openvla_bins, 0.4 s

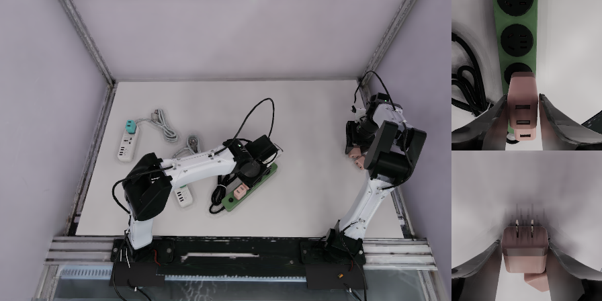R 496 -4 1053, 3 36 93, 100 5 -5, 41. L 82 102 930, 31 26 92, 65 64 -40, 26. Camera 945, -3 -49 -87

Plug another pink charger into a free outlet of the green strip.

128 127 128 128 128 128 0 128 129 129 127 126 129 0
